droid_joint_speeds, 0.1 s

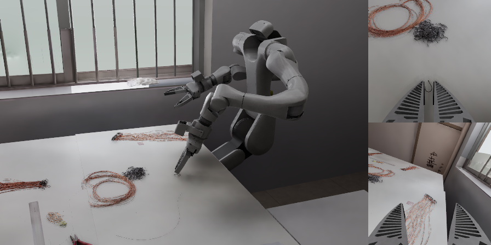R joints -154 6 6 -168 -19 -23 17, 372 -253 191, 94 2 -33, 13 -94 30, 119. L joints 60 68 31 -121 -108 63 43, 494 227 31, 42 -17 -89, -36 -93 1, 21. Camera 987 1695 809, -31 -89 -34, -94 33 0

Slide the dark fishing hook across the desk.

[0.00, 0.00, 0.00, 0.00, 0.00, 0.00, 0.00, 0.01, 0.03, -0.02, 0.02, 0.01, 0.08, -0.02, -0.04, 0.82]
